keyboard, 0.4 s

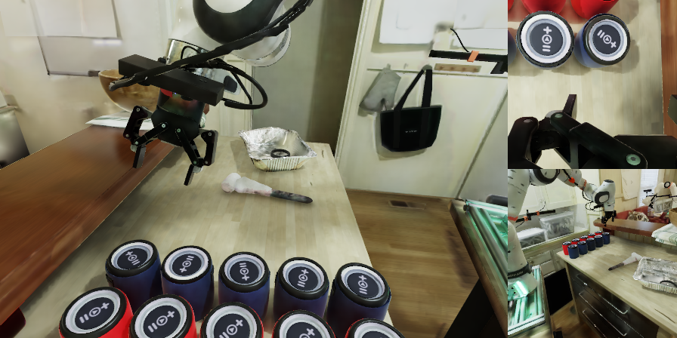R -151 233 416, -28 92 -27, -96 -24 16, 85. Camera 440, 2 45 89, 100 -4 0

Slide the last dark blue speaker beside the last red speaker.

> w1
